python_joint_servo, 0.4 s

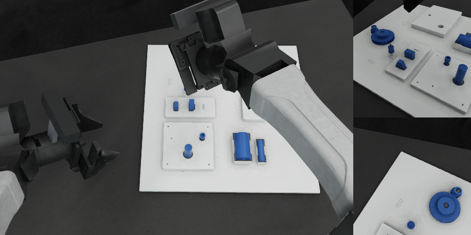R joints 12 121 111 -36 0 0, 534 -140 147, 67 14 -72, 21 -98 0, 59. L joints -6 120 87 -18 58 46, 471 76 90, 25 -88 -41, -96 -28 1, 73. Camera 169 6 763, 42 -11 -90, -27 -96 -1
right.servo_j([0.203, 2.120, 1.945, -0.636, 0.000, -0.004])
right.gripper.move(0.059)
left.servo_j([-0.105, 2.091, 1.513, -0.305, 1.010, 0.794])
left.gripper.move(0.073)

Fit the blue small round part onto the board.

right.servo_j([0.204, 2.134, 1.952, -0.640, 0.000, -0.004])
right.gripper.move(0.060)
